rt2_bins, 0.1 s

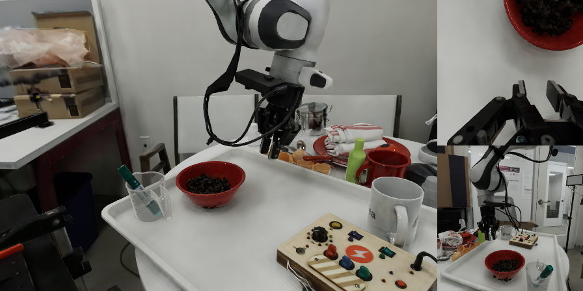R 647 53 107, -23 14 -96, 27 96 7, 28. Camera 156 -364 403, 58 71 -39, 76 -65 -6

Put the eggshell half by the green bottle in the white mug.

0 133 125 127 127 124 129 168
